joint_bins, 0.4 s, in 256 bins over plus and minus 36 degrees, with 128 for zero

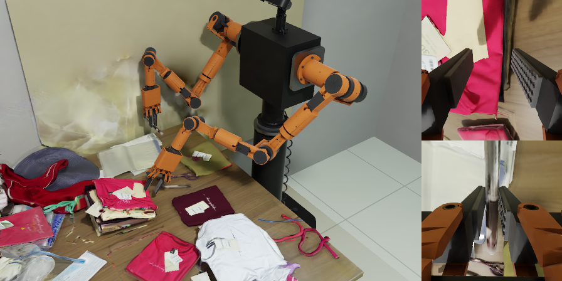R joints 130 -89 -68 -103 -20 139 56, 390 -406 141, 1 0 -100, -100 -1 -1, 14. L joints -118 -113 151 -67 11 79 37, 597 -42 86, 53 -11 -84, -82 17 -54, 41. Camera 1211 1300 1321, -46 -68 -56, -83 56 0

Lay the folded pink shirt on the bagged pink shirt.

128 128 128 128 128 128 128 0 127 128 126 139 128 117 127 136
